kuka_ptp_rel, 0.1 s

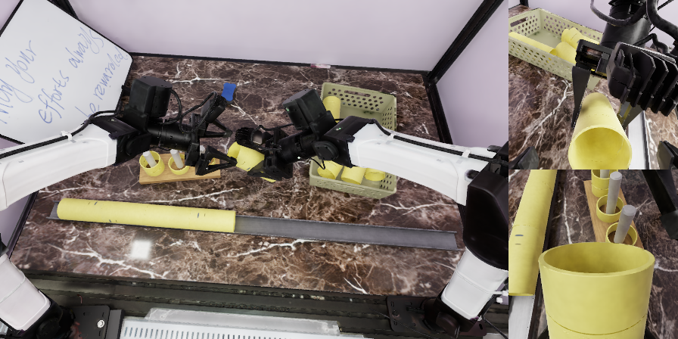R joints 44 113 80 -19 -32 -34, 328 -12 119, 7 75 -66, 100 -10 0, 52. L joints -31 108 72 -4 52 16, 339 42 173, 0 -92 -40, -95 -12 28, 89. Camera 0 5 724, 45 -3 -89, -2 -100 2

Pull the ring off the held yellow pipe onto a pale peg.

R: GRIP(11.5)
L: PTP_REL {A1 -0.19, A2 0.23, A3 -0.11, A4 0.39, A5 -0.15, A6 -0.17}
L: GRIP(90.1)
